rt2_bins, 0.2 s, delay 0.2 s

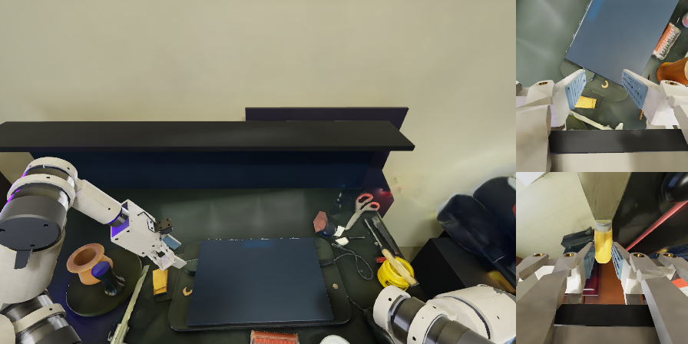R 225 -348 85, -20 -52 -83, 94 -35 -1, 23. L 479 188 182, 16 -35 -92, -89 -45 1, 50. Base. Camera 167 -1 676, 79 -2 -61, -2 -100 0

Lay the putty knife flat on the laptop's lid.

0 124 128 143 144 128 87 255 128 128 128 128 128 128 86 128 128 128
